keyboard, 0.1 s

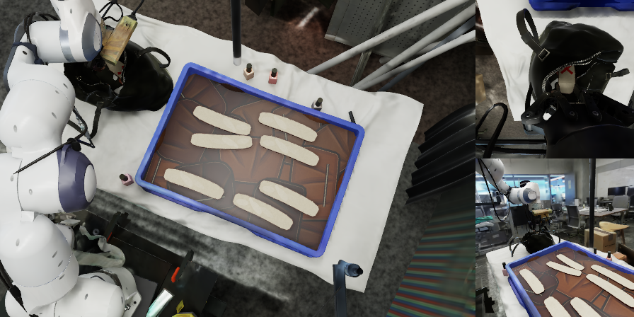R -395 1134 563, -2 100 -1, -38 -2 -92, 41. Camera 1272, 0 97 22, 100 0 0

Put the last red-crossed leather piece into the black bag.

> d1 f2 x16
